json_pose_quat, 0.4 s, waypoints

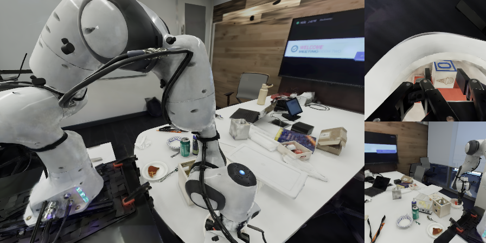R 386 -355 37, 1 1 -100, -60 80 0, 43. Camera 126 -511 649, 46 77 -44, 86 -52 0
{"arm": {"position": [0.386, -0.355, 0.037], "rotation": [0.004, -0.318, 0.948, 0.003], "gripper": 0.043}}

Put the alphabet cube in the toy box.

{"arm": {"position": [0.385, -0.354, 0.038], "rotation": [0.004, -0.318, 0.948, 0.004], "gripper": 0.039}}
